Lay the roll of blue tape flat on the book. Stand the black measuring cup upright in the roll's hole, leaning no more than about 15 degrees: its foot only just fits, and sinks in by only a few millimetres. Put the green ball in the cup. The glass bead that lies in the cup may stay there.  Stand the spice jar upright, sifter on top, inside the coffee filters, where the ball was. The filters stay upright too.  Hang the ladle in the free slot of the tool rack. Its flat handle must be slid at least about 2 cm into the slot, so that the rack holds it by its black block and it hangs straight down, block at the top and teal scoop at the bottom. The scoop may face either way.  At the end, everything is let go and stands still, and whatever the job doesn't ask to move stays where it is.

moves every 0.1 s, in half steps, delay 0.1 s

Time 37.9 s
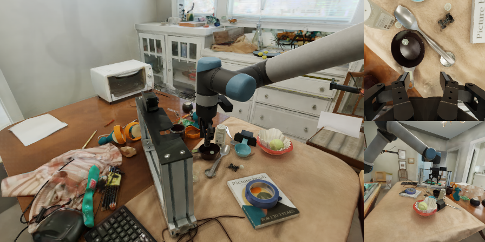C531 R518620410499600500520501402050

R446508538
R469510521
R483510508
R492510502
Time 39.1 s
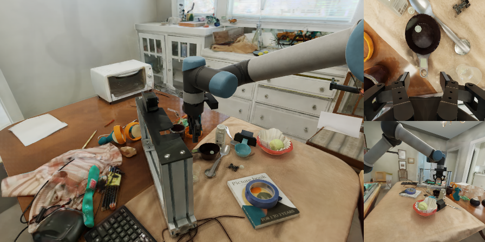C531 R509621416500600500520500402050

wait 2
R501512503502498501500
R502526504
R501560506502496501500
R501590506
R502606504
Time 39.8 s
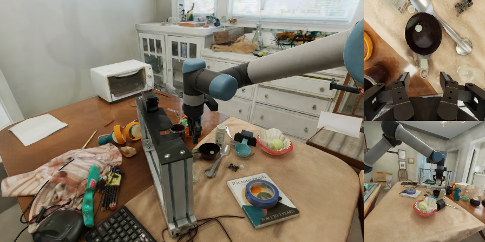C531 R509624416500600500520500402050

R502612504
R503594502
R503574502
R503552502
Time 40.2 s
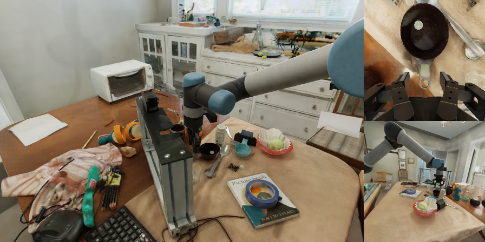C531 R509636416500600501521501402050

R503534502
R503522502
R503514502
R503508502500500500460
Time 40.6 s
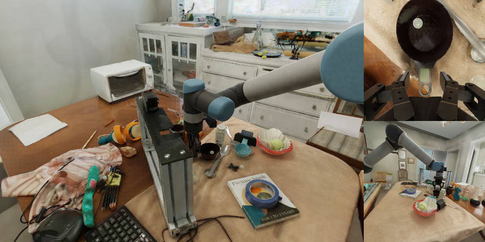C531 R509641416500600501521501402050

R503506502500500500460
R503502502500500500460
hold
R502498501500500500460
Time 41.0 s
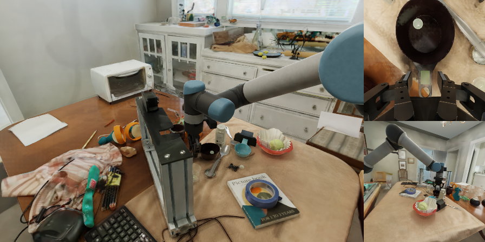C531 R509642417500600501521501402034

R500498500500500500473
R500498500500500500479
R500498500500500500479
R500490500500500500479
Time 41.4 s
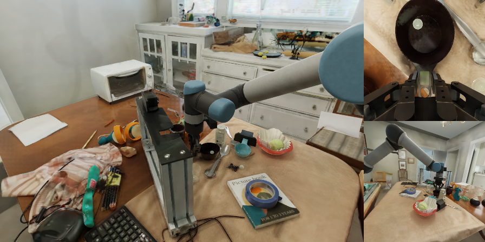C531 R509642417500600500521501402021

R498480499
R504464490500496500490
R506446483500492500490
R517432457500482500490
R527422432500474500490
R545426396502460501490
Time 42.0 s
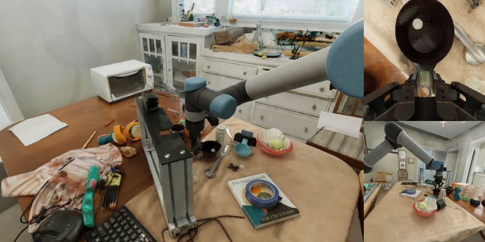C531 R511637415500600500524500403020

R557434366502450501490
R569444338502438501490
R578454320502432501490
R582460313502428501490
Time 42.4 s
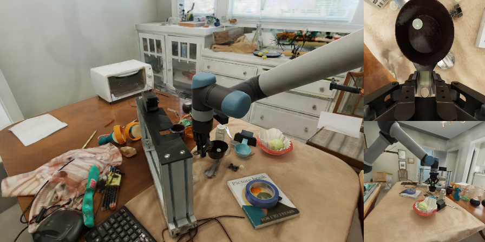C531 R517630400500600500542500409020

R583464312502428501490
R575470328502434501490
R566474346502442501490
R552478382501454503490
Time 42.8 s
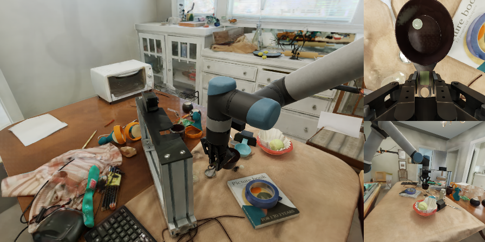C531 R527626378500600500567500426020

R538482408501466503490
R524486442501478503490
R512490465502486501490
R504492482502492501490
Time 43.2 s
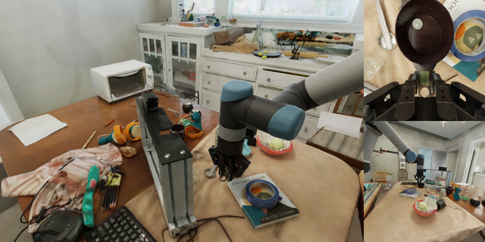C531 R533625366500600500578500437020

R499492490
R498492496
R497492498
R497494498
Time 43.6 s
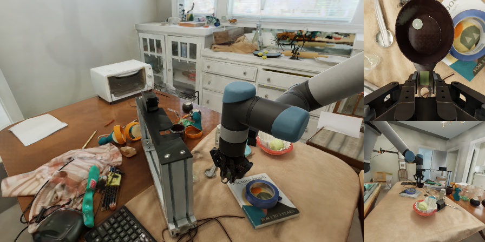C531 R534625365500600500579500439020

R497496498
hold
hold
hold
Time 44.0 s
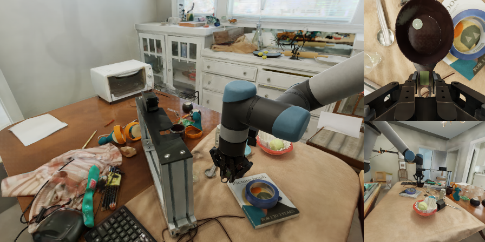C531 R533624364499600501579501439020

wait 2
R515500491496500502490
R530500478492500505490
R564500453488500509490
R592498430482500515490
R606504419479500515490
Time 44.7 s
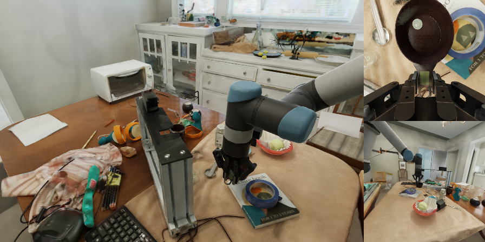C531 R536624362497600498579501439020

R612508414478500517490
R586520433483500513490
R561528451487500510490
R537530474491500506490
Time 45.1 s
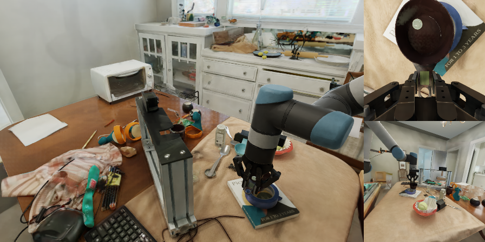C531 R549625352491599490579501439020

R523528489
R516522501499500502490
R512518507501500498490
R509518505506500494490
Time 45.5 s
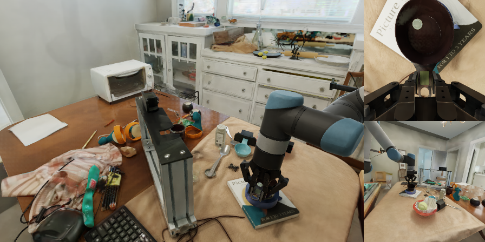C531 R552628350489599487579501439020

R505518503511500490490
R503520499515500488490
R499522497518500485490
R499520494516500486490
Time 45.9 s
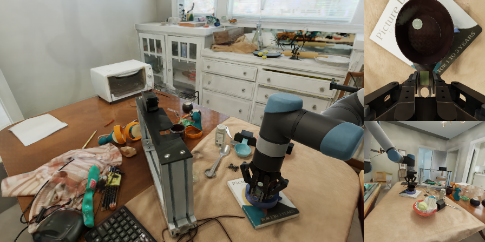C531 R553629351492599491579501439020

R499518494515500488490
R499514494510500492490
R499512497506500494490
R501508498
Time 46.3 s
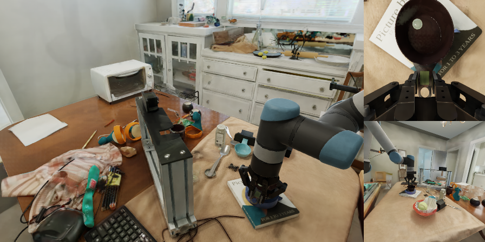C531 R552631350497600498579501439020

R501508498
R501506498
R501506498
R501504498
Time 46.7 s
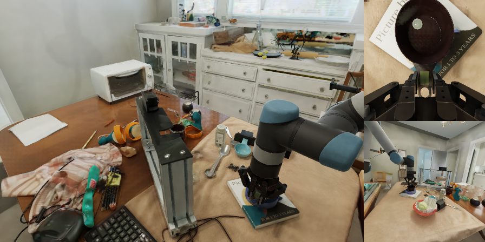C531 R552631350498600499579501439020

hold
hold
hold
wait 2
R500500500499500502526
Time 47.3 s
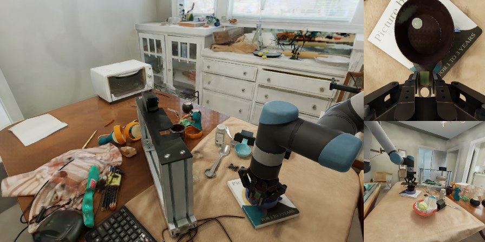C531 R553632350498600499579501439020

R500498500499500502526
R499498502500500500526
R500498500500500500526
R500498500500500500524
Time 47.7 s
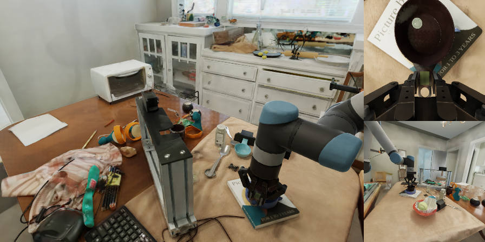C531 R553632350498600498579501439029

R499498502500500500509
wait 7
R500492500
R500482500
R502460501
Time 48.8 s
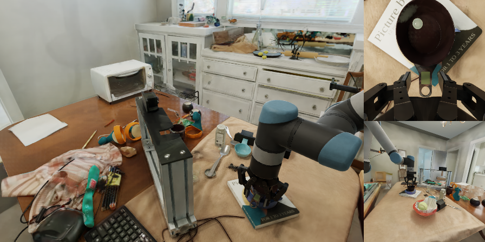C531 R552632350498600498579500439046

R502440501
R509422512500496500500
R516408524500492500500
R532414550500480500500
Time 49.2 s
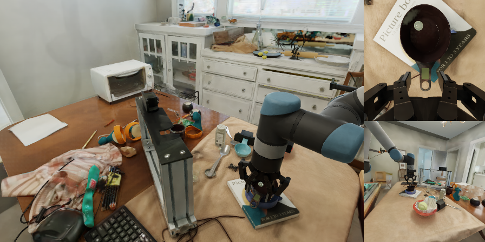C531 R553625350498600498580500440046

R548422574500472500500
R568446607502460501509
R584468634503450499509
R600486655503442499513
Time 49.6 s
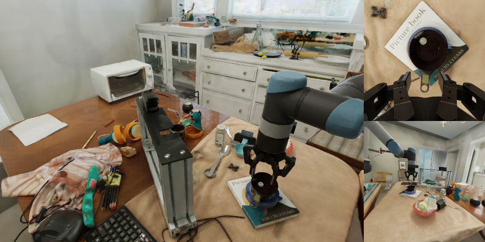C531 R558616359498600498586501449046

R609500670503438499513
R614510678501434498513
R616516682501432498509
R618522683501432498510
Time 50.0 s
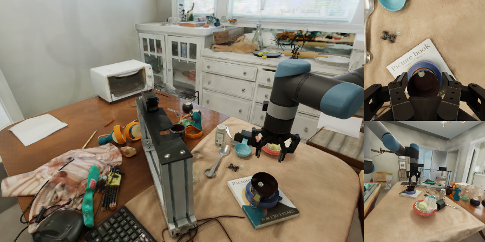C531 R570615379499600499596501472058

R618526683501432498508
R616530677501434498506
R613532675501436498500
R601532656501442498500
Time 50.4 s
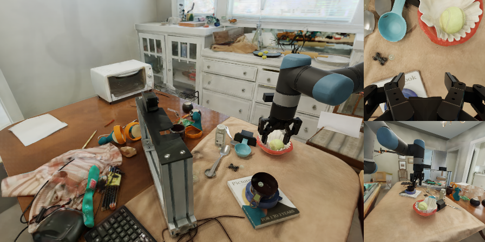C531 R584617401499600500600501500066

R589532637500448500500
R569528606500460500500
R552524579500470500500
R534518551500482500500
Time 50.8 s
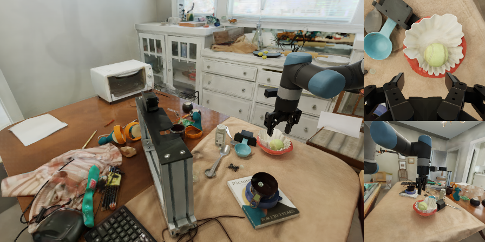C531 R595620418500600500598500522067

R519512530500490500500
R511510516
R505508508
R502506504
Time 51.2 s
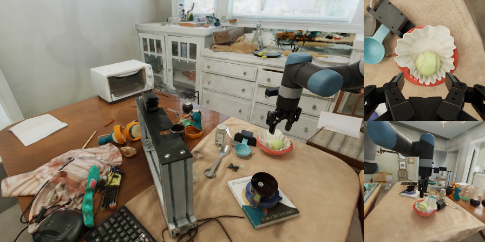C531 R598621423499600500596500527067

R502506501
R500506500
R500504500
hold
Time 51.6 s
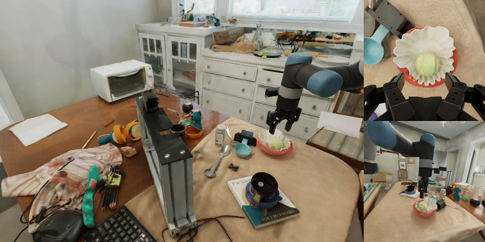C531 R598622423499600500596500528067

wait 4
R503504502500490500500
R504510505500480500500
R508534510500470500500
R509556512500464500500
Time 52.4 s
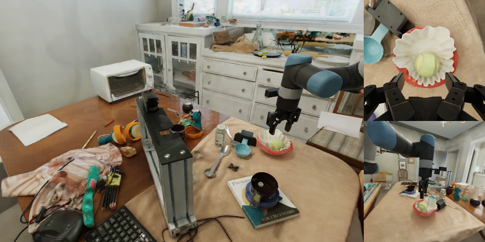C531 R598623423500600500595500531067

R508582510500470500500
R506602506500478500500
R503600502500488500500
R503592499500494500500
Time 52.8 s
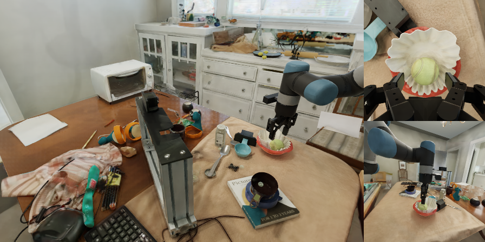C531 R599631425499600500590500543067

R502570497
R502554497
R502536497
R502526497
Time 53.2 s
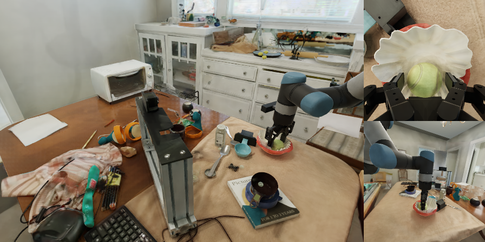C531 R599640425499600500590500544067

R502516497
R502510497
R500508496498500499460
R500506496498500499460
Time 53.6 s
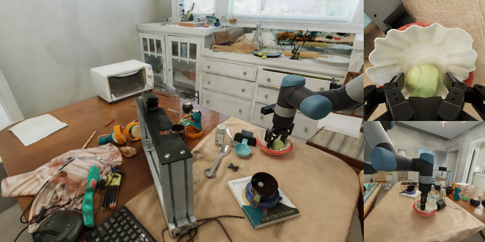C531 R599642425499600500590500544067

R500504496498500499460
R500504496
R499502497500500500460
R499502497500500500460
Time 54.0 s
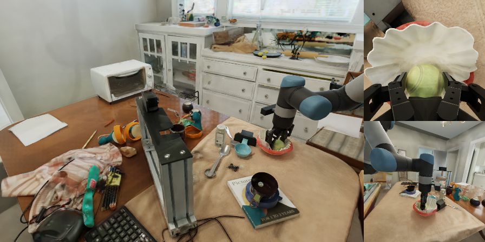C531 R599642425500600500590500544057

R499502497500500500460
R499492497500500500460
R499482497
R498456496
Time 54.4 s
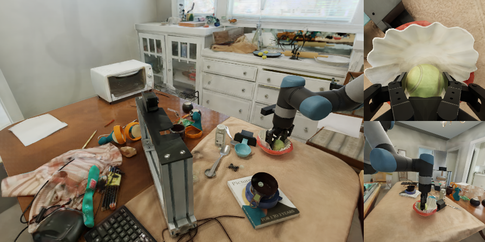C531 R599642425500600500590500544057

R496432495
R485410479500508500490
R474394463502514501490
R454396430502528501490
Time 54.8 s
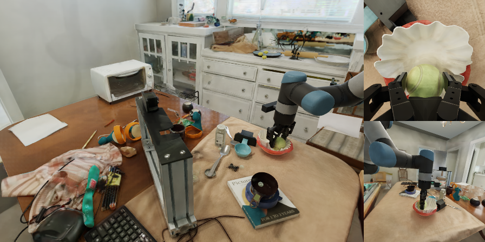C531 R599637423500600499590500543057

R436406397502540501490
R417424364502552501490
R400442338502562501490
R390454320502568501490
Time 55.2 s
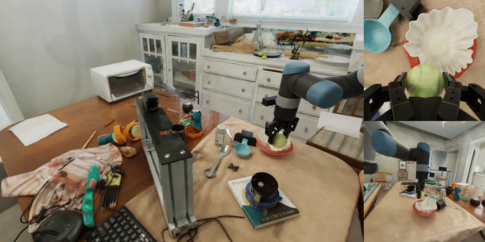C531 R592626412500600499596500529057

R385462309503572499490
R384466307503572499490
R384468307503572499490
R397472324502566501490
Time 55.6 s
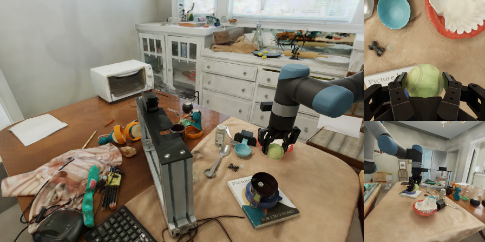C531 R579622389500600499600500501057

R407474342502560501490
R428478376502546501490
R444482407502536501490
R464486440502522501490
